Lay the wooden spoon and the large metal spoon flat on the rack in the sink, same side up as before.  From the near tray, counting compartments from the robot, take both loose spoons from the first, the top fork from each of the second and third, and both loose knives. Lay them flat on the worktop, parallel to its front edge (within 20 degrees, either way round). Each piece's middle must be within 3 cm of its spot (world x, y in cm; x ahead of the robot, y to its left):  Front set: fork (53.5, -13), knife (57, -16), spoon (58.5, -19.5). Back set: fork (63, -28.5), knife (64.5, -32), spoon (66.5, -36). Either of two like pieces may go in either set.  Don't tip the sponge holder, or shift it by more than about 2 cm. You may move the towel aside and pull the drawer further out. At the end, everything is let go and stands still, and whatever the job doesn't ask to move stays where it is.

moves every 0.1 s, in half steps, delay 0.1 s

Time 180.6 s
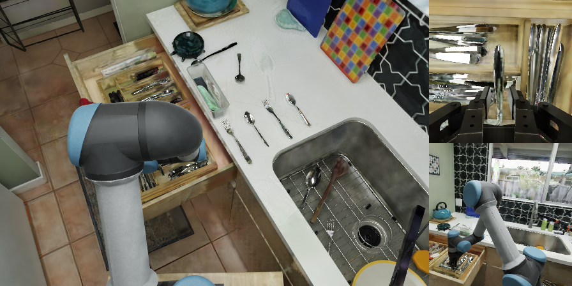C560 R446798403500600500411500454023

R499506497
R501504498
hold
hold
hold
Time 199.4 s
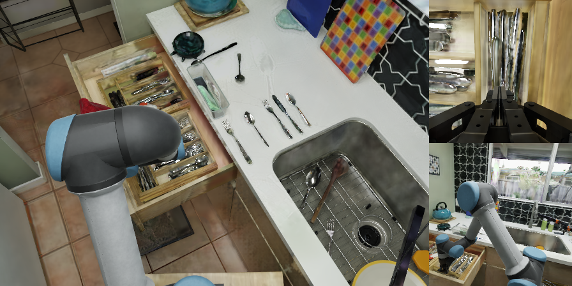C560 R431800400511599506412512454001

R511532490505502487499
R504516493503502495499
R501508494
R499506495
R499504495
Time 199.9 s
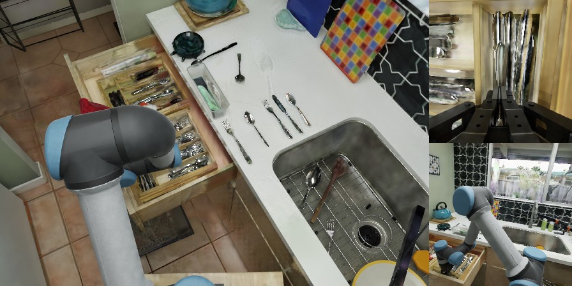C560 R433804400516598508412518455001

R499502497
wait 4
R500500500
R500502500
R500504500
R500506500
R502506501
R502506501
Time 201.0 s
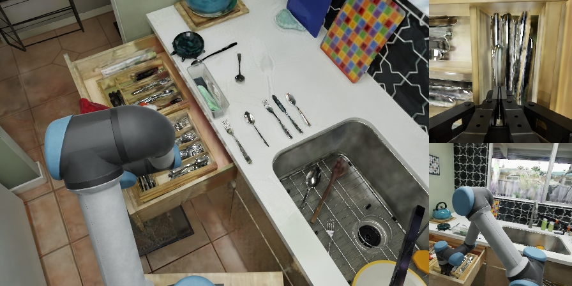C560 R433805399516598508412518456001

R501504503
hold
hold
hold
hold
hold
R499502502
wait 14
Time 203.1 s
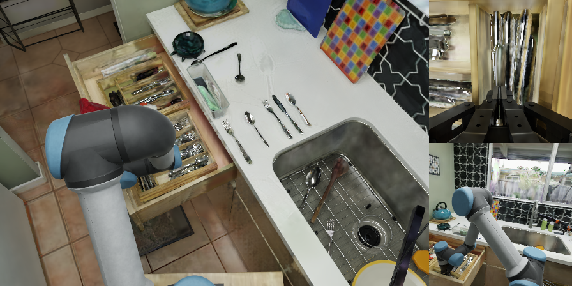C560 R433806399516598508412518456001

hold
R501502498
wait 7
R497502498494500506499
R491502495492498514499
R488502493489498519499
R484502491486498524499
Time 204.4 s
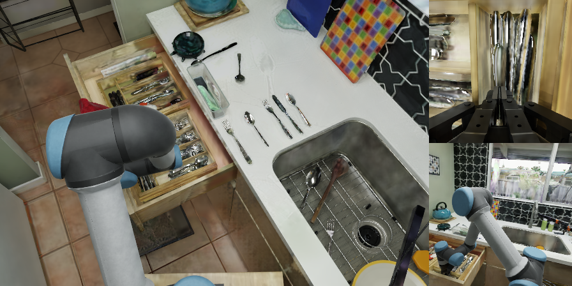C560 R432806399514599507412516455001

R487502490488500521499
R487502490488500521499
R487502490489500519499
R487502490489500519499
R492502490491500516499
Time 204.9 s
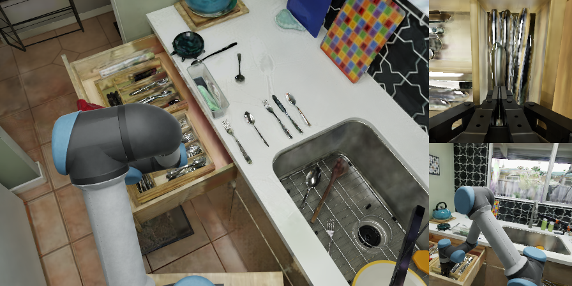C560 R430806398503600502411504454001

R495502492494500510499
R497502494494500506499
R499502495
R501502494
R501502494
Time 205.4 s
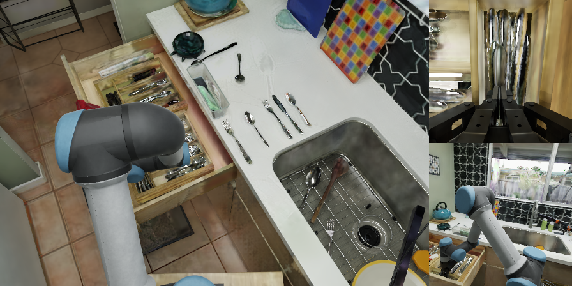C560 R429806398498600499411498454001

R503498495
R502494497
R502492497497500505499
R502488497495500509499
R503486499493500512499
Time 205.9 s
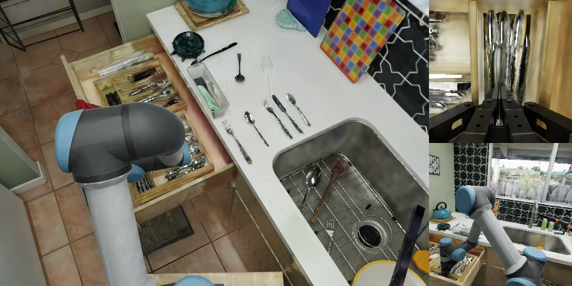C560 R429806397497600498411497454001

R502484501492500514499
R502482504494500515514
R502482504494500515512
R501484505496500511512
R501486505498500508512
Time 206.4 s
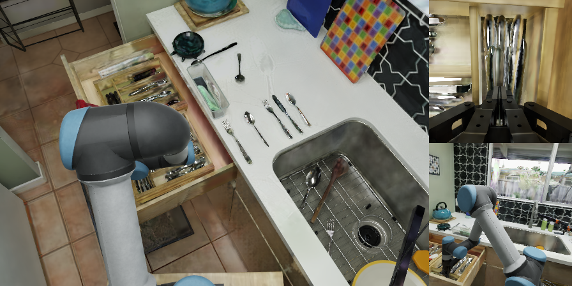C560 R429804397491599494412489455005

R503488506
R503490506
R503490506
R501492505
R500494504
